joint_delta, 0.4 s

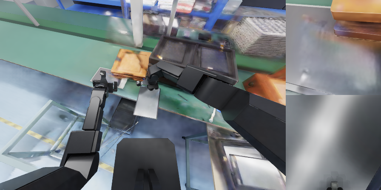R joints -53 6 71 -47 -29 56 62, 588 -34 22, 0 -1 -100, 99 14 0, 4. L joints 6 -8 1 87 -1 -1 -34, 610 272 76, 85 9 -51, 2 -99 -16, 99. Torso joints 40. Base. Camera 217 24 581, 50 1 -87, 0 -100 0

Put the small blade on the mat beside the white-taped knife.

R500515484458454500556497 B500500500
